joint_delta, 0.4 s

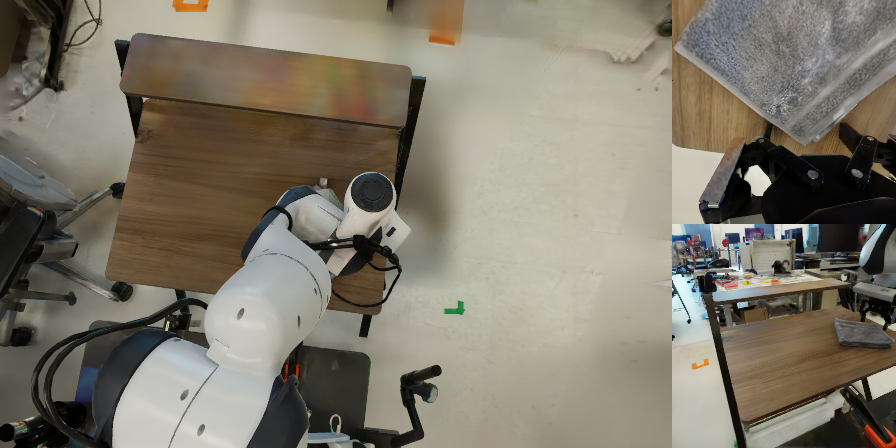R joints -11 51 -8 -100 12 151 51, 610 -216 8, 0 -1 -100, 97 23 0, 87. Camera 399 -186 1072, 20 3 -98, 16 -99 0

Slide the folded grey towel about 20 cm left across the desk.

R571449503402508549555500
